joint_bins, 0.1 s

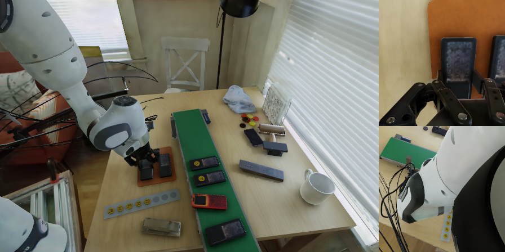R joints 29 20 -7 -153 12 173 125, 378 137 21, 0 -1 -100, 93 -38 0, 50. Camera 303 -359 679, 38 63 -68, 85 -53 -2

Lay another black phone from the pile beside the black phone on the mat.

129 128 128 128 129 128 127 88
